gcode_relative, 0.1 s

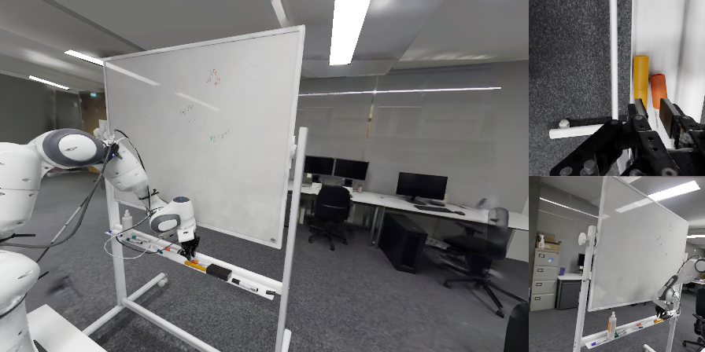R 541 -95 55, 18 0 -98, 98 0 18, 21. Camera -76 -698 669, 92 34 -19, 36 -93 8

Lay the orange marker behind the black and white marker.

G91 G1 X-0.3 Y-7.8 Z0.3 A0.0 B0.0 C0.0 S21.7
